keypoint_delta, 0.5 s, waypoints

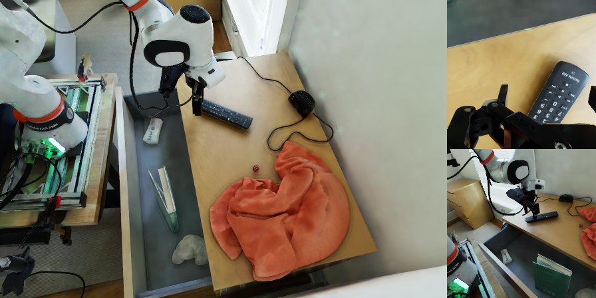R -71 774 591, -4 100 0, 3 0 100, 88. Camera 843, 1 88 48, 100 -1 0

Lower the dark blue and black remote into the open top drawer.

R558509501473502509538500497
